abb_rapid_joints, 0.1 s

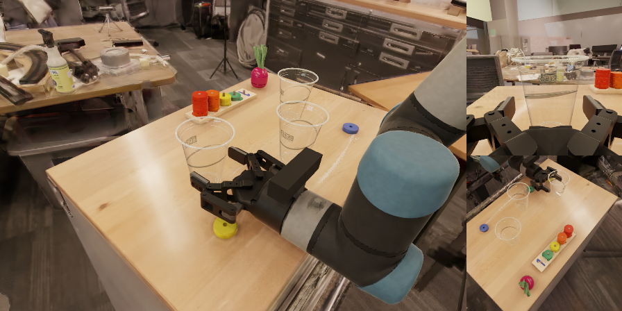R joints -173 -57 128 -72 96 -180, 584 185 53, 100 3 0, 3 -100 0, 85. Camera 332 437 349, 51 -60 -61, -75 -66 4
MoveAbsJ [-172.8,-56.6,128.3,-71.8,95.6,-180.0], vmax, fine, tool0;
g_MoveTo 84.8;

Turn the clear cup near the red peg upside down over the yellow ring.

MoveAbsJ [-173.4,-55.1,124.1,-69.0,95.1,-180.0], vmax, fine, tool0;
g_MoveTo 83.8;
